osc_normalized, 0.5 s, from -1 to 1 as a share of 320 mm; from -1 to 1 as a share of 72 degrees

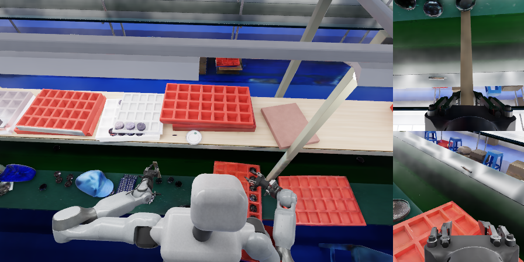R 423 -312 190, 65 55 -53, 70 -70 14, 53. L 446 313 233, 85 -4 -53, 5 100 1, 25. Camera -129 22 1470, 57 2 -82, 4 -100 1

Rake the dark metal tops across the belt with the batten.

[0.000, 0.000, 0.000, 0.000, 0.000, 0.000, -0.19, -0.068, 0.008, 0.001, -0.002, 0.004, 0.002, 1.00]
